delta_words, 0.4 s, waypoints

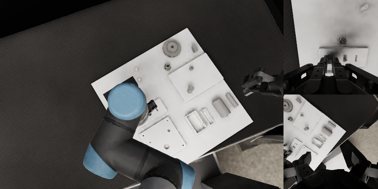R 269 534 103, -1 100 -3, 93 0 -37, 85. L -10 793 92, 7 100 -1, 85 -6 53, 9. Camera 833, 0 98 21, 100 0 0

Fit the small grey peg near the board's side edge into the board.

R right 0 L right 1 up 1 near 1 tipaway 1 tipleft 5 close 9
